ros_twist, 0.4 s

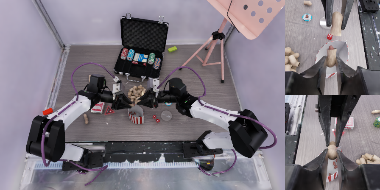R 218 -3 201, 14 98 -15, 99 -14 1, 16. L 227 48 159, -12 -95 -29, -99 9 12, 18. Camera -154 18 955, 47 -4 -88, -10 -99 0

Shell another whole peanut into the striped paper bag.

right_twist: {linear: {x: 0.000, y: 0.012, z: -0.025}, angular: {x: -0.65, y: 0.09, z: -0.01}}
right_gripper: {position: 0.013}
left_twist: {linear: {x: 0.001, y: 0.000, z: -0.001}, angular: {x: 0.38, y: 0.84, z: 0.41}}
left_gripper: {position: 0.014}
